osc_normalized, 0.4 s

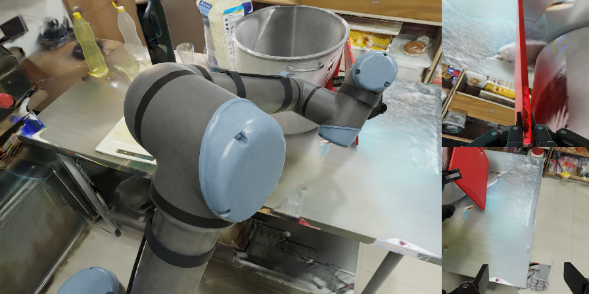R 370 -386 418, 48 1 -88, 3 -100 0, 88. L 669 -156 242, 79 -6 -61, -7 98 -20, 9. Camera -118 4 773, 66 22 -72, 22 -97 -9

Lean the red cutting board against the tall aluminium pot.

[0.000, 0.000, 0.000, 0.000, 0.000, 0.000, -1.00, 0.020, -0.008, -0.008, -0.010, 0.001, 0.014, 1.00]
